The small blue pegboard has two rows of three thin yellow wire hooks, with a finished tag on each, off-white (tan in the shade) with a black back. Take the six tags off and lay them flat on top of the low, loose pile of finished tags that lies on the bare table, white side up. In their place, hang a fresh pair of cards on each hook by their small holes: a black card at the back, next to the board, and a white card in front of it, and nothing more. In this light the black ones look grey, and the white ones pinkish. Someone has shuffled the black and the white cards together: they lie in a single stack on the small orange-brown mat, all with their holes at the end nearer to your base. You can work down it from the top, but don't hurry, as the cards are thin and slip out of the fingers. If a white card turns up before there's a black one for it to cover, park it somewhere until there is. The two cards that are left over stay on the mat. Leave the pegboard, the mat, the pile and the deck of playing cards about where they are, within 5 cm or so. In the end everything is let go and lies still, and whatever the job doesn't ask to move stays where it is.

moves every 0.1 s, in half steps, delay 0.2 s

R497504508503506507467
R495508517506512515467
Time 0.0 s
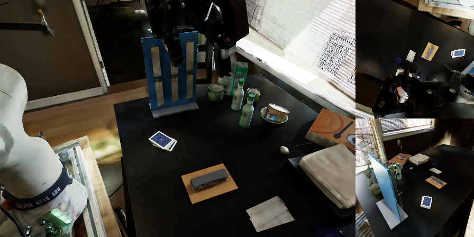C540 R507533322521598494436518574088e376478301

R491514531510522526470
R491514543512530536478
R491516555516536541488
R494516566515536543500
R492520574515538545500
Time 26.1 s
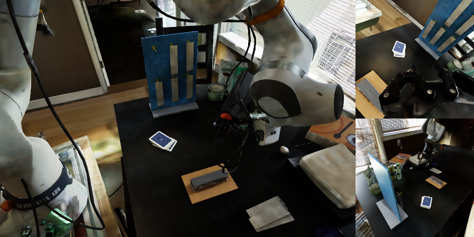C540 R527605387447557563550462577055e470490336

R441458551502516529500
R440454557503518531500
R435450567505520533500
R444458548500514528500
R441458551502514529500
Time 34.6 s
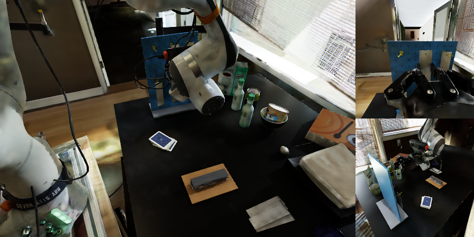C540 R495576445471500596596498529031e454480342

R497494491
R497494491
R499496494
R498498498
R500500500
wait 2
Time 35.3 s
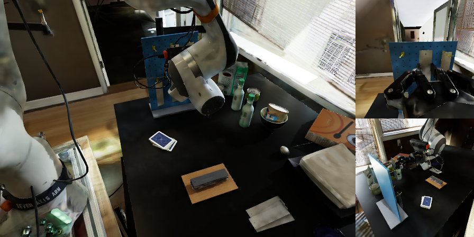C540 R495575444471500596596500529031e453479342

hold
R504500488500500500469
R508500477
R517506458497494493490
R523510443494490487490
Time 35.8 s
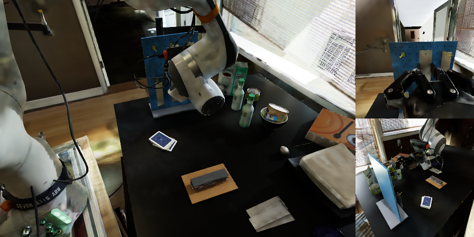C540 R495576443471500596596500529031e453479341

R533518432490482476490
R542522428487476468490
R548526427486472463490
R550530429488472462490
R541526446491476468490
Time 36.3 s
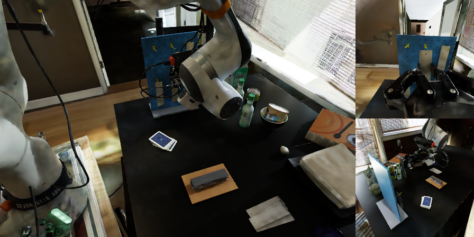C540 R498579430462510592592494539031e454479338

R541532448493478468490
R541540444493476468490
R543544446495476471490
R550548441495476471490
R552550437495476471490
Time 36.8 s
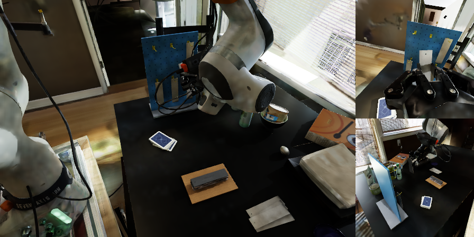C540 R505583417453527584583482553031e456479336

R553550435494476473490
R553548433494474473490
R553550433494474473490
R555550434495474471490
R541540458497480479490
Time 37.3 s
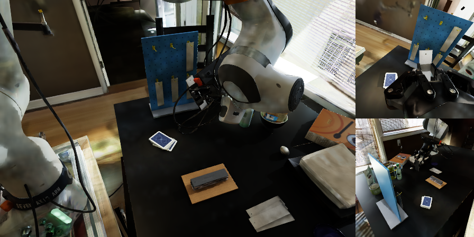C540 R512590402448542574572474565031e459481335

R543540456497480479490
R544546450496478477490
R552552439494474473490
R546544455498480477490
R550548453496480477490
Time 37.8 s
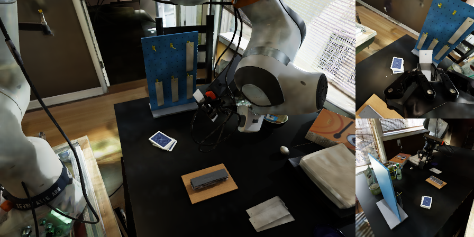C540 R518595390446553565560470574031e463484334

R551552447494478475490
R556558438492476472490
R550550455496480477490
R550550453496480477490
R553554448494478475490
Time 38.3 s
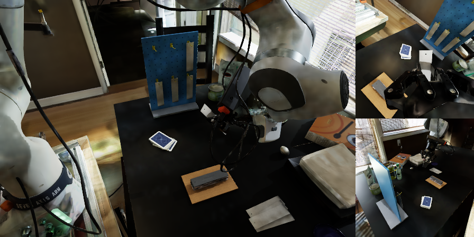C540 R525601378446563556548468582031e465486333

R556560438492474472490
R548550455496478477490
R550552453496478477490
R553556448494476475490
R559560436492474472490
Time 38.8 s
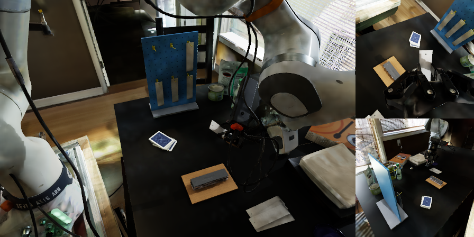C540 R531608367449573547536468588031e468488333

R548550455496478477490
R548550453496478477490
R551554447494476475490
R554560438492472472490
R557564434491470470490
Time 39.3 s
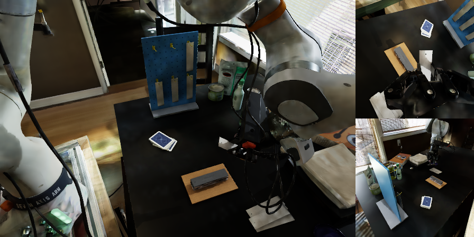C540 R538614355455581537523470593031e470489333

R557566432491470470490
R554564438490470472490
R552566437488468472490
R551568435489468470490
R545562444488470472490
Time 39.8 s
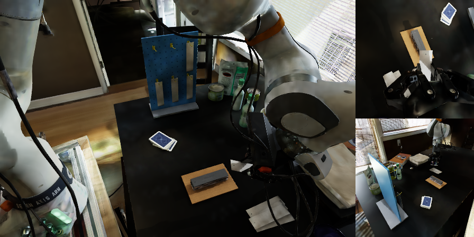C540 R546623342465590525506475597031e472492333

R541564444489468470490
R542566442487466468490
R534558453488470474490
R532562454486468472490
R533562457487466470490
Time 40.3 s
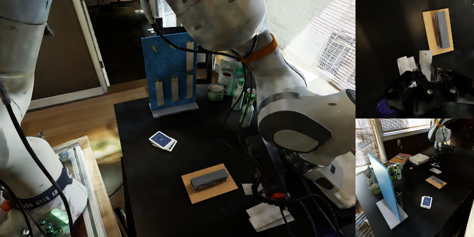C540 R554632330480597513488485598031e474494333

R525552468488470476490
R518554475489472480490
R517552480491474482490
R519550485491476482490
R513550494494480487490
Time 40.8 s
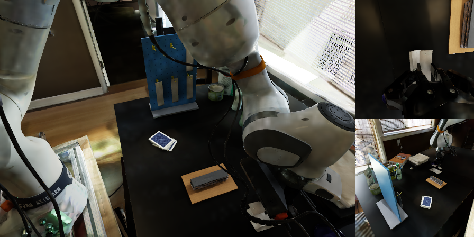C540 R559640321493600503475495597031e476496333

R510546502497484491490
R507542507499486496490
R509538507501488496490
R509534507501490496490
R511534508501490496490
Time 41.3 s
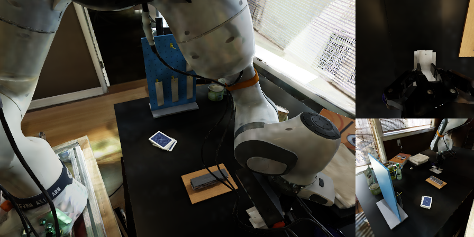C540 R559645319498600500469500595031e478499334

R511534508500490498490
R511534508502490498490
R513530508503490496490
R517526509503490496490
R517522509501490496490
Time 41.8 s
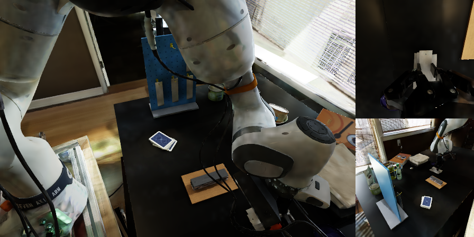C540 R559648319498600499469500595031e479500334

R517520509501492496490
R517518511501492496490
R517518511501492496490
R513518508502492498490
R509514506
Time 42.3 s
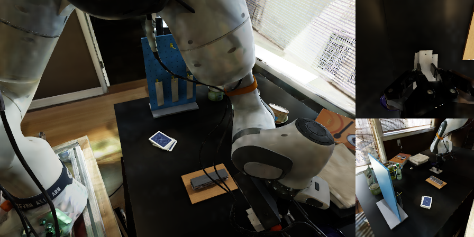C540 R559649319499600499468500595031e479501334

R506508503
R504502501
hold
R500496502
R498496502
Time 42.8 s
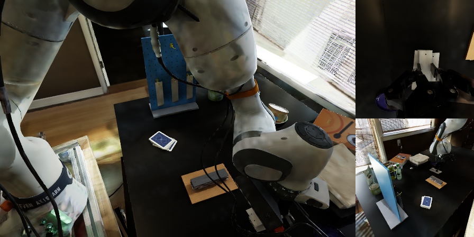C540 R561652320499600500465500594031e481503334

R496496501
R496496501
R496496501
R496496501
R496496501
R496496499
R496496499
R496496499
R496496501
R496496501
R496498501
R494498501
R494500501
R496500501
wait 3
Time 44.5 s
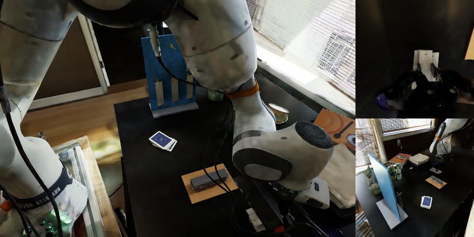C540 R561651320500600500465500594031e481503334

hold
R500500500500500500514
R500500500500500500513
R500496500500500500513
R500492500500500500507
R500476498
R500462498
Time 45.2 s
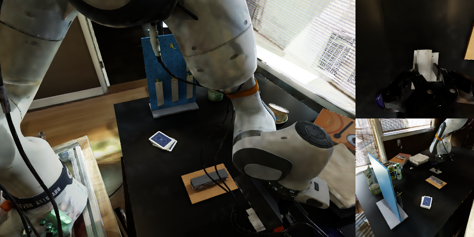C540 R561651320499600500465500594044e480502334

R495450507501506506511
R489442517504512513512
R481438531508520524509
R481436544511526530500
R481436558511530534500
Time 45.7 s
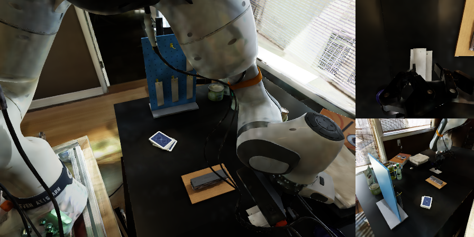C540 R559644323495600504468494595055e478499333

R483438566512532536500
R482442578512534538500
R480444588512536538500
R482452588510534536500
R482458586509530532500
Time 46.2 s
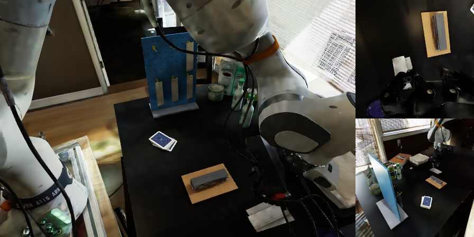C540 R552631335474595518488478597055e475495332

R486466573508526528500
R487468571506526525500
R486468573506526527500
R484468572506526527500
R484466574506526527500
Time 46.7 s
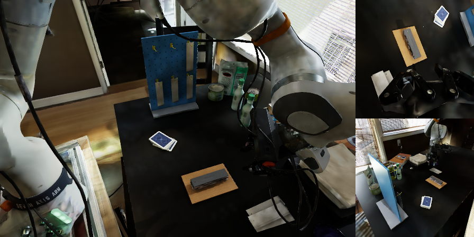C540 R547621352460586532508468595055e475495333

R484468576506526527500
R484466576506526527500
R492480551503520519500
R492480551503520521500
R487476557502520523500
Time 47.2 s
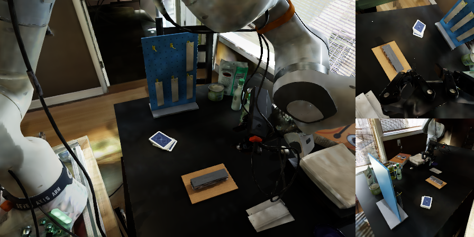C540 R541613367451575544525464590055e475495334

R483470570504524527500
R492480551501518520500
R490478553501520520500
R489476559502522523500
R483472570504524525500
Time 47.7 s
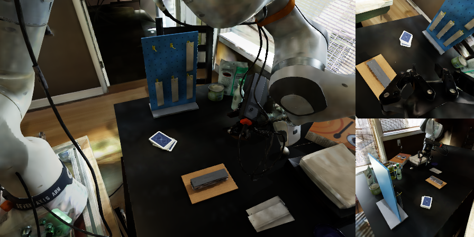C540 R537607379447566553538463585055e474494334

R486482552503520521500
R481482554502520523500
R476480559502522525500
R473474571504524529500
R480484551501518522500
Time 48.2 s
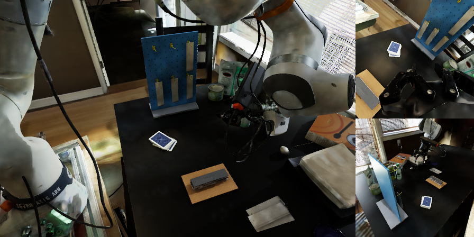C540 R534601392445556562550462578055e474494335

R477482553500518524500
R476480559502522527500
R473476571504524529500
R480486551501518522500
R477488553500518524500
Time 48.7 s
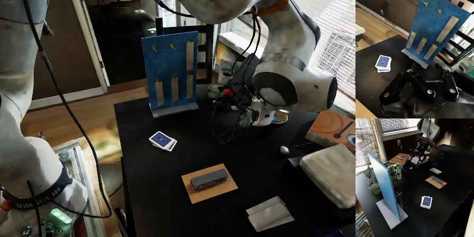C540 R529595405445544571563465570055e473493336

R478486559500522526500
R475482571502524529500
R469482578503524531500
R469484580501526533500
R474488577501526531500
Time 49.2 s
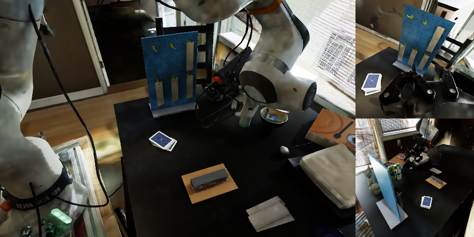C540 R524589418448530580574470560055e471492337

R476492577499526530500
R476492577501528533500
R479496570499526530500
R479498572501526533500
R478498573500526536500
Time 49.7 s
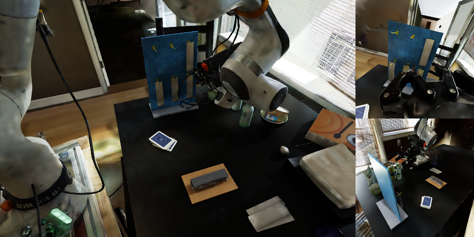C540 R519582434455514588586479547055e469490339

R484504560499524532500
R482508560498520528500
R485510558496518526500
R490512553494516523500
R491516547491512517500
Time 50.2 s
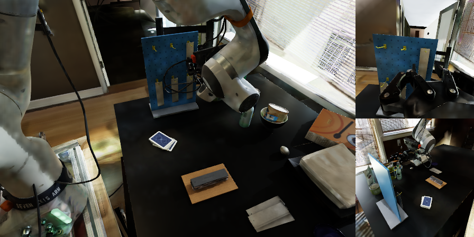C540 R514578447465500594593491535055e468490342

R493520541490508513500
R497520534490504511500
R499522530489504508500
R502524525489504508500
R504524525489504508500
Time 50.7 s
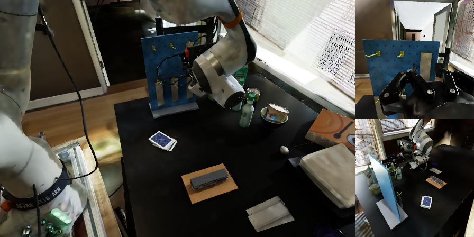C540 R511577456469496595595496531055e467490344

R506522523491504507500
R506522525491504507500
R508524526491502507500
R509524522489502506500
R511526518489502506500
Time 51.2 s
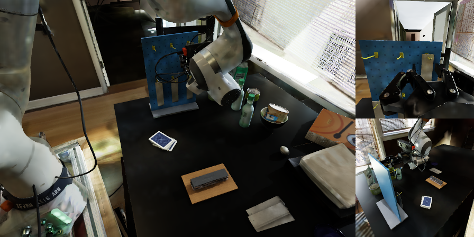C540 R509577459469496595595496530055e466490345

R514526514491504507500
R515526510491504507500
R515526510491504507500
R515526510491502507500
R511522510493502507500
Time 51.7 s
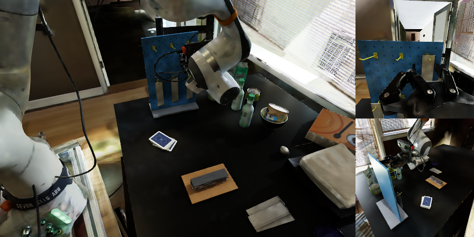C540 R509577460470497595595496530055e466490346

R509516507495500505500
R508512503
R506508501
R504504499
hold
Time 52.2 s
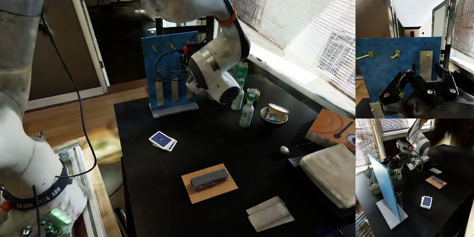C540 R510579462470500596596500530055e467491347

R498498498
R496496497
R496496497
R496496497
R496496497
R496496497500500500471
R496496497500500500471
R496496497500500500474
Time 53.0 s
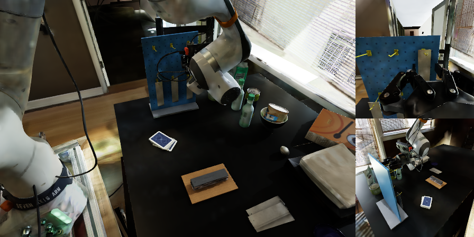C540 R511580462471500596596501529053e467491347

R496496497500500500483
R496496497500500500492
R496496497500500500494
R496496497500500500494
R496498497500500500494
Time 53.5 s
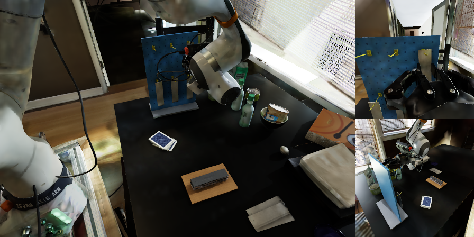C540 R511580462471500596596500529032e467491347

R494498497
R494500497
R496500497
hold
R500496498
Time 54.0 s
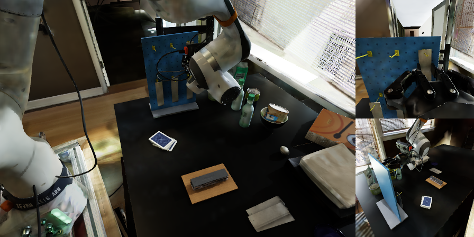C540 R510580461471500596596500529032e467491347

R501494496
R502494486
R505494479
R507494471
R507494467
R507490467
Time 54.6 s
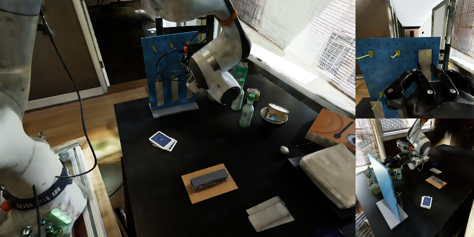C540 R510579460471500596596500529031e466490347

R507486467
R505484468
R505480470
R504480476
R501478478
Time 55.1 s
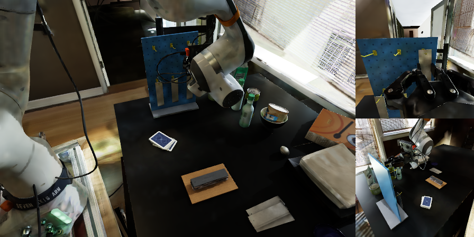C540 R512579455472501596596501528031e465489345

R501478478
R499480480
R499482480
R502492476
R501498478
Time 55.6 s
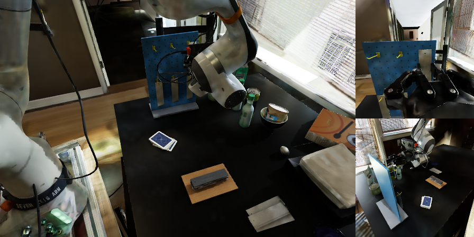C540 R512576452472500596596500528031e464488343

R501500482
R500502488
R499502492
R501502494
R501500494
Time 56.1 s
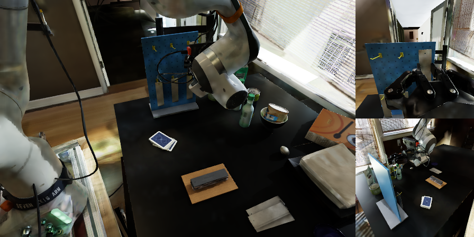C540 R513575450472499596596501528031e464487342

R501500496
hold
hold
hold
hold
